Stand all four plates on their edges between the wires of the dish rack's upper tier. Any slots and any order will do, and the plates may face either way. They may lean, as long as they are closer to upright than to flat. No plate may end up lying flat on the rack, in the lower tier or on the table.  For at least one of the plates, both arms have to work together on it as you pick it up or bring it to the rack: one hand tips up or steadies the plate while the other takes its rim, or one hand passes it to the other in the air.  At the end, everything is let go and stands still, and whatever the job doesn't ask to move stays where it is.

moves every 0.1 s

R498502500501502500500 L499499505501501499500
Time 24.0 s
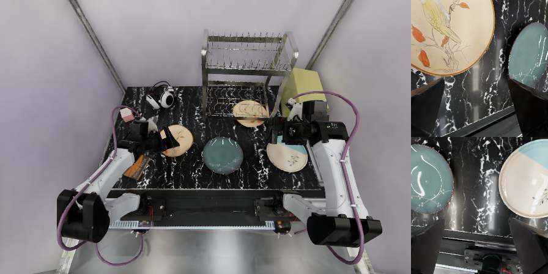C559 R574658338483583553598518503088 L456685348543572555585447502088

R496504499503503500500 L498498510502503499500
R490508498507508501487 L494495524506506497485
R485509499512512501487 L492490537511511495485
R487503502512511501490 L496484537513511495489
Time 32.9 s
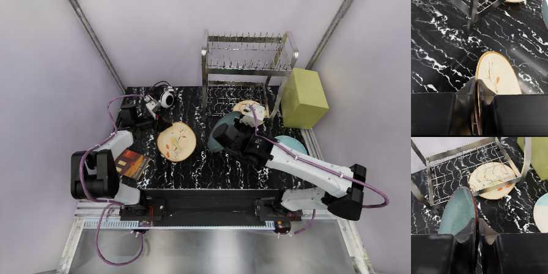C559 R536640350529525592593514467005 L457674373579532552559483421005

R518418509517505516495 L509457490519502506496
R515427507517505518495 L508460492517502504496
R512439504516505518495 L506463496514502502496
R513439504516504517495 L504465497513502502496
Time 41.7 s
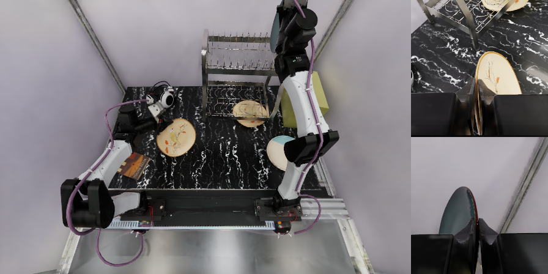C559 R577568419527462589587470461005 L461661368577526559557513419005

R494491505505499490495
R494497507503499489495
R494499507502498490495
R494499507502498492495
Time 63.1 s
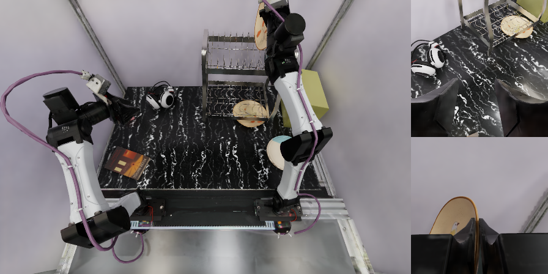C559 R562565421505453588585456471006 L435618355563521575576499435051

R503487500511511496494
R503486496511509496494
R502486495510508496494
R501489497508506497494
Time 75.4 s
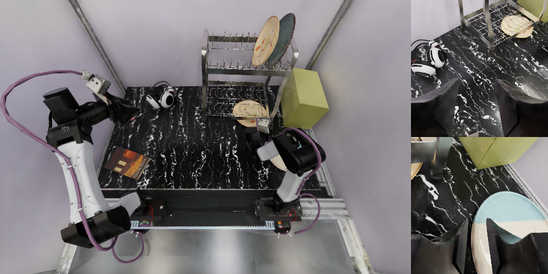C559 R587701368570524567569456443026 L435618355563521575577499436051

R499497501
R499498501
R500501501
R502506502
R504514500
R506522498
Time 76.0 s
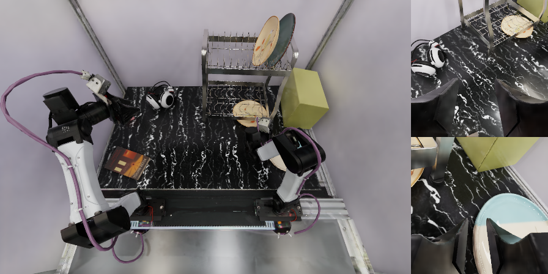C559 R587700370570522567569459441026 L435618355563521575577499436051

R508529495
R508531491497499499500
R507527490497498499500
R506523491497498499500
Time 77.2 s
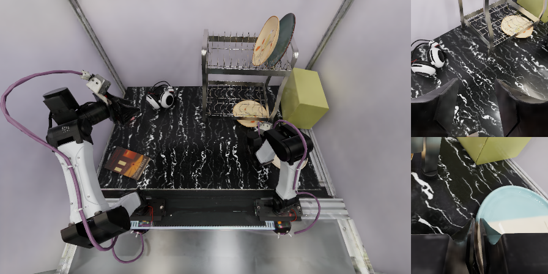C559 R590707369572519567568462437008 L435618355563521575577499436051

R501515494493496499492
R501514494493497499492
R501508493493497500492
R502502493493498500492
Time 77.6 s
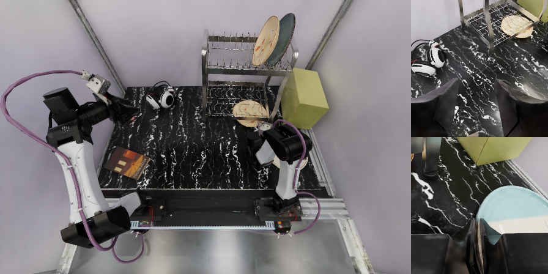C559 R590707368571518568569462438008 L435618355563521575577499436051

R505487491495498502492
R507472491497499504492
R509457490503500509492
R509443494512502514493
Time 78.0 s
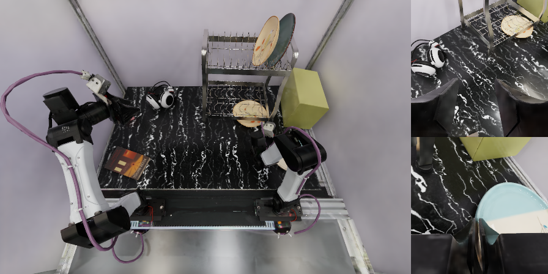C559 R592703365568526569573462443006 L435618355563521575577499436051

R506437498519502519494
R504439500521503520494
R501440502521503521494
R500438503521503521495
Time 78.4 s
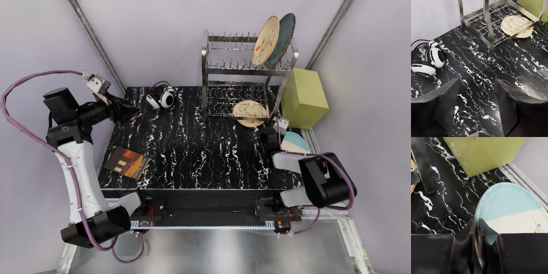C559 R593690363563529572577483439006 L435618355563521575577499436051

R499426506523503522495
R498412510526504524495
R497423512523503518495
R495423510524502517495
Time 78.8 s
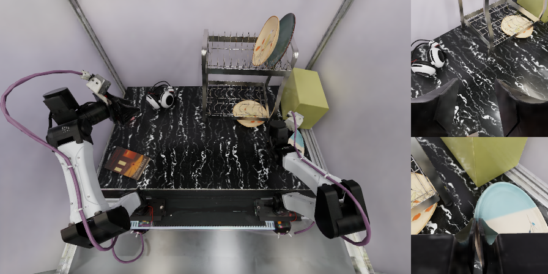C559 R593676364558532575578507437005 L435618355563521575577499436051

R496427507524501517495
R492414505526499518495
R494417507526500514495
R494425509524500509495
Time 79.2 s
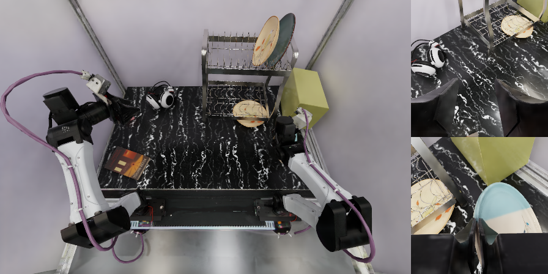C559 R590667363552534578577522440005 L435618355563521575577499436051

R492417508525499509495
R496426506522500507495
R497427506522501506495
R493409506526500507495
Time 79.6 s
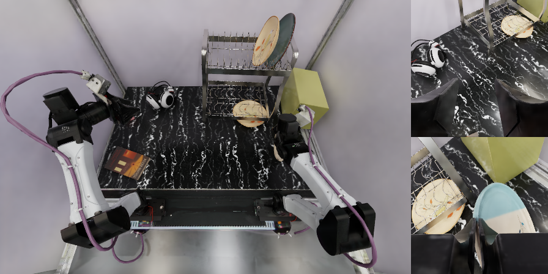C559 R588663364547535581577527443005 L435618355563521575577499436051

R495414505525501505495
R497417506524502504495
R499425505524502503495
R493413503526500505495
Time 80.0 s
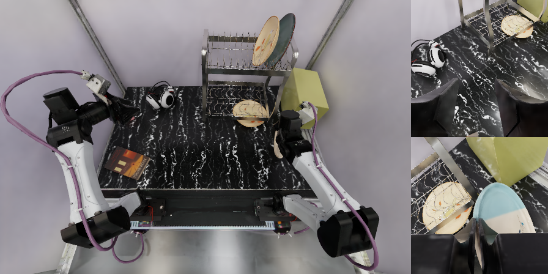C559 R587658364546534582577530444005 L435618355563521575577499436051

R494416503525500505495
R495415504526501505495
R498421504526502505495
R493408501527501506495
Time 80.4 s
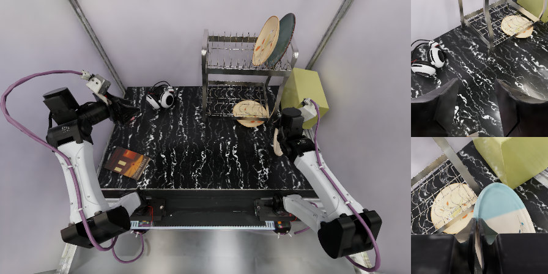C559 R585653364543533584578533447005 L435618355563521575577499436051

R493412501526501505495
R495413501526501505495
R499422501526502505495
R495411498526501506495
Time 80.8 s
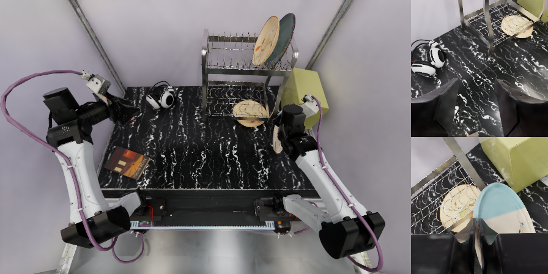C559 R582648365540532586579535450005 L435618355563521575577499436051

R496412499526501506495
R496412499526501506495
R500421500526502506495
R494411497526500507495
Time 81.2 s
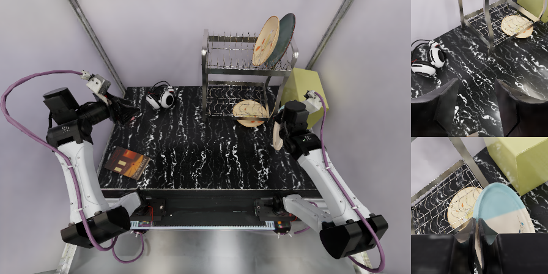C559 R581642365538530587579538452005 L435618355563521575577499436051

R494413497525500507495
R495413497526501506495
R499423499525502506495
R494414497525500507495
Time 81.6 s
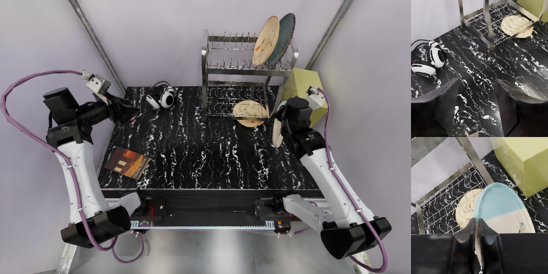C559 R578636365535528589580540456005 L435618355563521575577499436051

R495416497525501507495
R496416497525501507495
R499424497525502507495
R494412495525500508495
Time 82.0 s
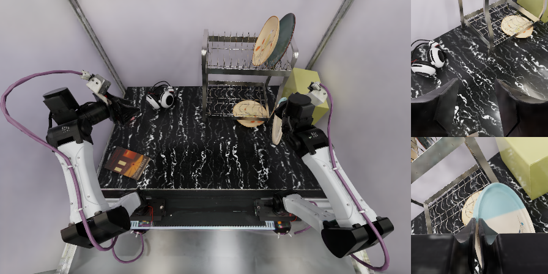C559 R576631365533526591580542458005 L435618355563521575577499436051

R495414495525500508495
R496415495525501508495
R500424494525502508495
R495413493526500508495
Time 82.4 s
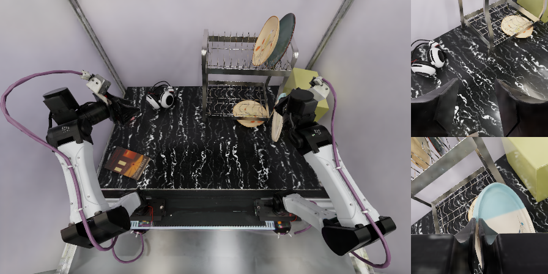C559 R574625366531525592581544461005 L435618355563521575577499436051

R495414493525500508495
R496414493526501508495
R501423492525502508495
R496412491526500509495
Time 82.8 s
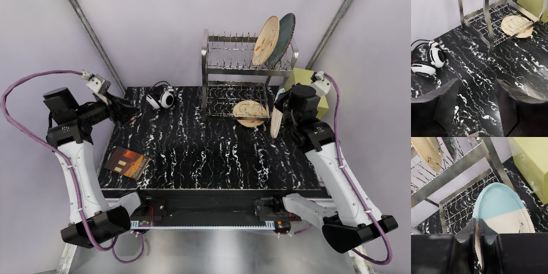C559 R572620366528523593581546464005 L435618355563521575577499436051

R497414492525501509495
R498414492526501509495
R502423490525502509495
R497411489526500510495
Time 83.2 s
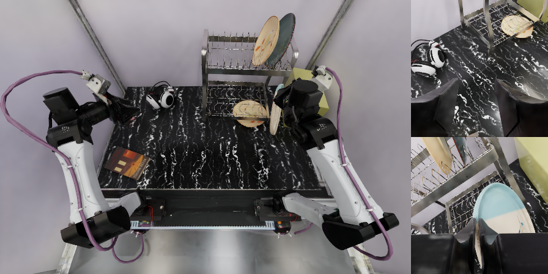C559 R569615367526521594582547467005 L435618355563521575577499436051

R497412489526500510495
R498413489526501510495
R503423487525502510495
R500416487525501510495
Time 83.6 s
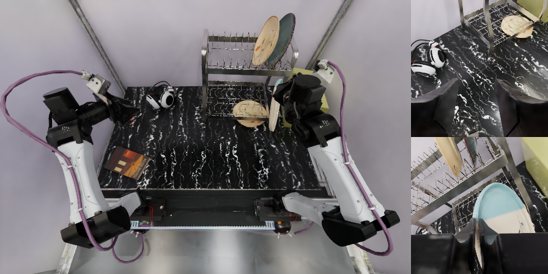C559 R567610368523519595582549470005 L435618355563521575577499436051

R501418488525501510495
R501418488525501510495
R505426486525502510495
R500415486526501511495
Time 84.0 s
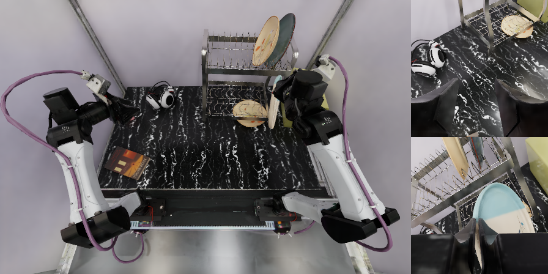C559 R565606368522518596582550472005 L435618355563521575577499436051

R500416486526501511495
R501417486526501511495
R506425485525502511495
R509430484524503510495
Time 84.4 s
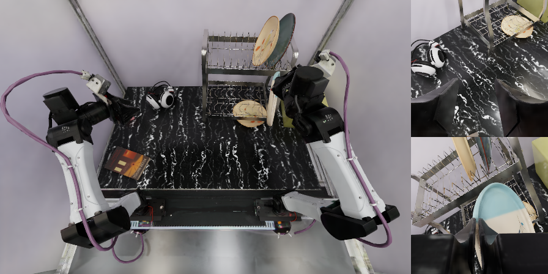C559 R563603369519516597582551475005 L435618355563521575577499436051

R509430484524503510495
R509430484524503510495
R506425485524502511495
R503425487523501511495
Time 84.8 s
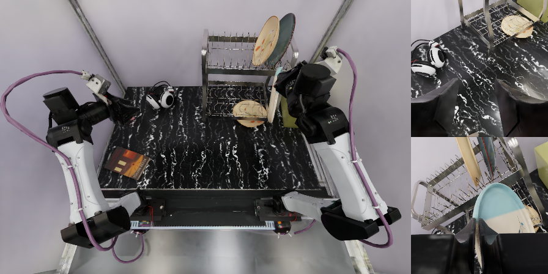C559 R563597368520512597581553477005 L435618355563521575577499436051

R502438490520500509495
R501457495515500507495
R500474499511500505495
R499480500509500504495
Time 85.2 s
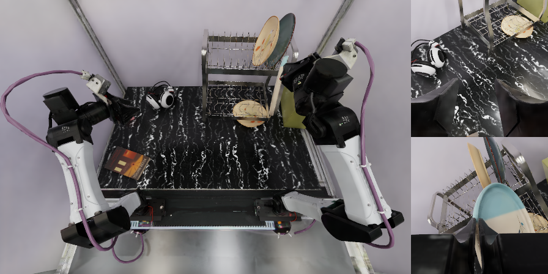C559 R564587365519503598579559482005 L435618355563521575577499436051

R499480500509500504495
R499480500509500504495
R499480500509500504495
R499482500508500504495
R499485500507500503495
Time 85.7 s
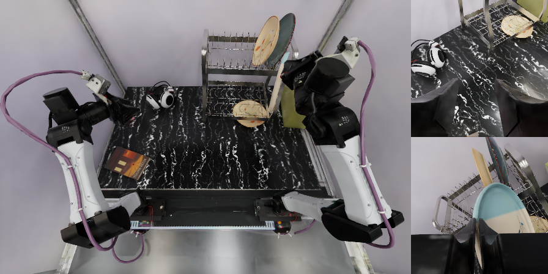C559 R564584365520500598578560484005 L435618355563521575577499436051

R500489500505500503495
R500493499503500502495
R500498499
hold
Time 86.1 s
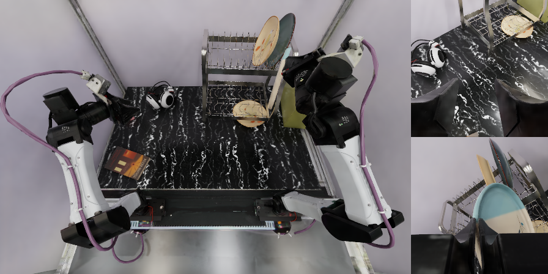C559 R564581366520495598577563487005 L435618355563521575577499436051

hold
R500502499
R500502500
R499503500
R499503501
R499503501
R499503501
R499503501
R497498499
R495492498500498499495
R489477497501496499495
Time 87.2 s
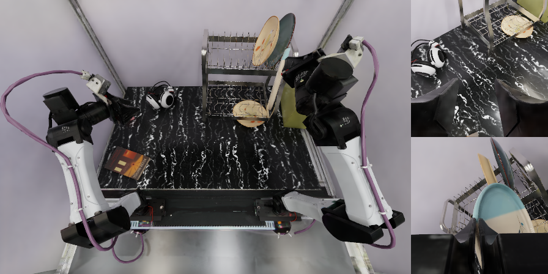C559 R563580365519496598577563488005 L435618355563521575577499436051

R484461497504494499495
R479450504506492498495
R475452510507491497495
R473461521506492495495
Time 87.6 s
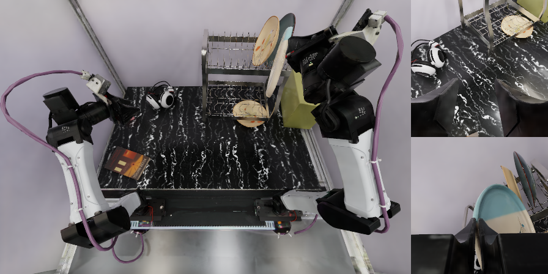C559 R559565364514488598575566498005 L435618355563521575577499436051

R469469529506491493495
R466477535506490492495
R466481538507490492495
R473487532506492493500
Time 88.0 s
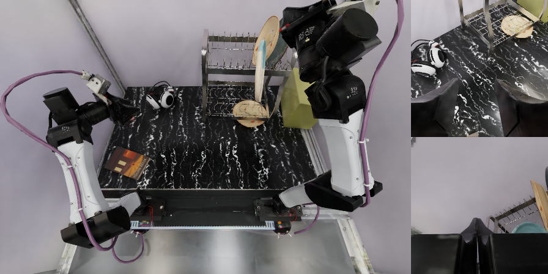C559 R551549371506472596573567515000 L435618355563521575577499436051

R473505541502494490500
R469520553499495487500
R500500500500500500500
R500500500500500500500
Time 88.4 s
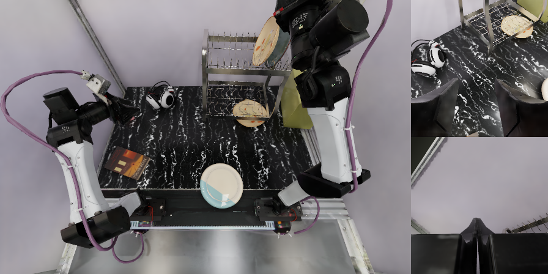C559 R547542375503461592571566526000 L435618355563521575577499436051

R505501491
R502507499497501498500
R494523514491501495500
R489534525487501492500
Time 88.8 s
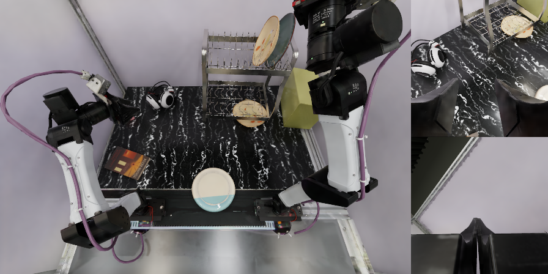C559 R551533367506451587566567533000 L435618355563521575577499436051

R487539528485501491500
R487539528485501491500
R487539528485501491500 L503505498498500501500
R488537526486501491500 L506510497496500501500
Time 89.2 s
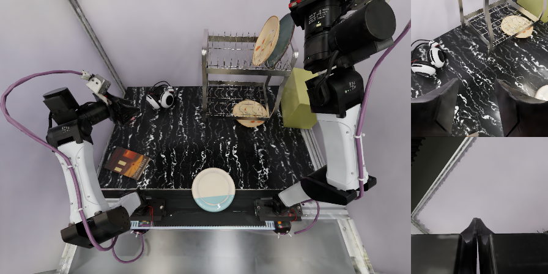C559 R550536370505454589567567531000 L435618355563521575577499436051

R490532521488501492500 L514522493492500502500
R494524513491501494500 L521533490488501503500
R498514505494501496500 L519536490487501503500
R501507501497500497500 L517542490485500503500
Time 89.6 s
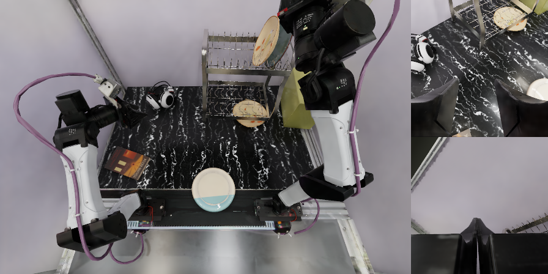C559 R548543374504462593571567524000 L441623353565528571574496433051

R502502499 L515546491483499504500
R502498498 L519551488481500504500
R501496497 L521551486481500505500
R500495496 L520551485481499505500
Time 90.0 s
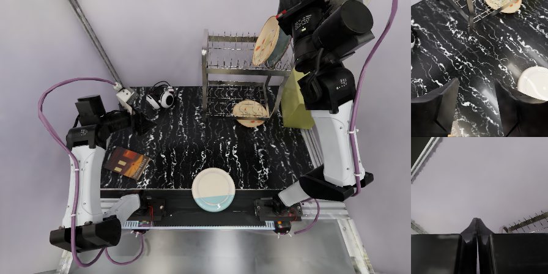C559 R548544375503464593572566523000 L447633350566539564572490431051

R501495496 L519551484480499505500
R501495496 L519550484480498505500
R501495496 L518550484480498506500
R501495496 L518550484480498506500
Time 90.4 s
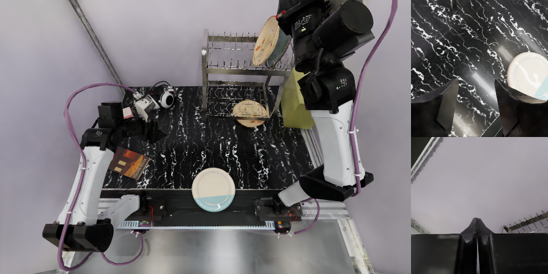C559 R547544375502464593572566524000 L456648344566553553570482431051

R501496496 L518550484480498506500
R502496497 L518550484480498506500
R502496497 L518551484479498506500
R502496497 L519550485480498506495
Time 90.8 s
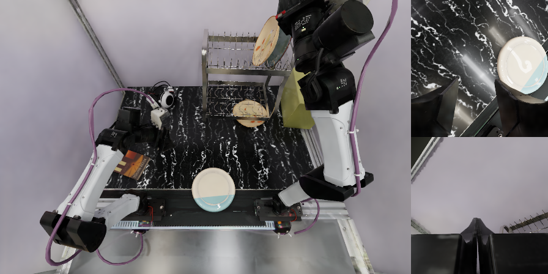C559 R547544374502464593572566524000 L463660338564565540569473433050

R502496497 L519548485481498506495
R502496497 L520547486483498506500
R501497498 L520546486484498506500
R501498499 L521545486484498506500
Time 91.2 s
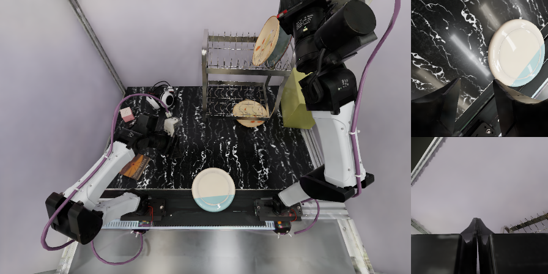C559 R548543374502463593571566525000 L469673332561575526569466436046

L521544486484498506500
L522544486484498506500
L521544485485498506500
L520542484486498506500
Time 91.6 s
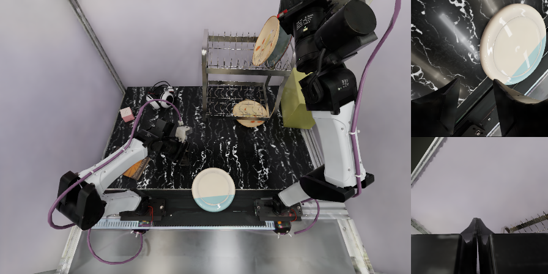C559 R548543374502463593571566525000 L476685327556582511570460441046

L514532489490498505500
L512527491492498504500
L511524492493498503500
L510524491493498503500
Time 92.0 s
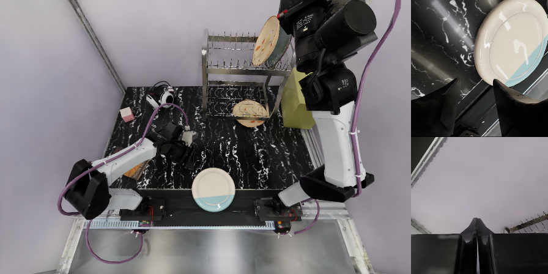C559 R548543374502463593571566525000 L481691324554584504571457444046

L508524490492499504500
L506521491493498503500
L504516493495499503500
L503514493496499502500
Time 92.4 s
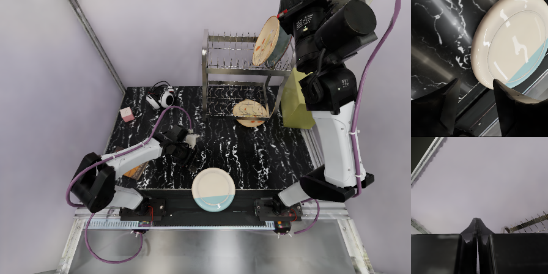C559 R548543374502463593571566525000 L483695322552585500572456447046

L503514492496499502500
L503516492496499502500
L503517491495499503500
L502517491495500503500
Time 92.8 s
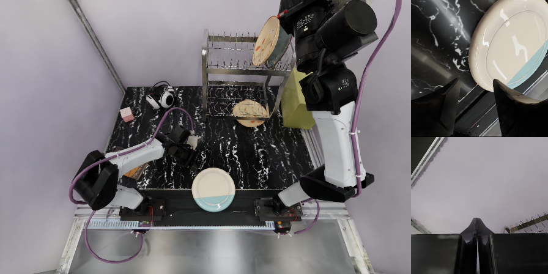C559 R548543373502463593571566525000 L484697321552586498572455447046

L501514492496500503500
L500511493497499502500
L499508494497499502500
L498508495498499502500
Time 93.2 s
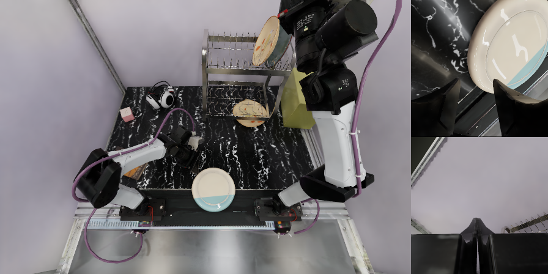C559 R548543373502463593571566525000 L485698321551586497573455448046

L498508494498499502500
L498508494498499502500
L498508495
L498506497
